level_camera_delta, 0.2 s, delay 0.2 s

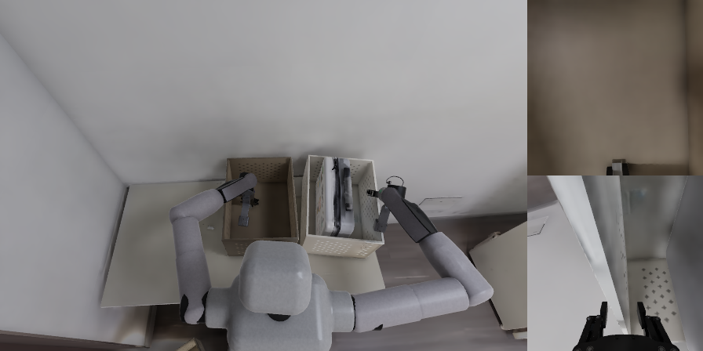R 472 1066 599, 13 83 54, -97 0 23, 39. L -77 1266 648, 2 99 14, -99 0 13, 11. Camera 1286, -1 84 55, 100 1 0

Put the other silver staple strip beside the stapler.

R500500500500500500501 L500495500500500500489
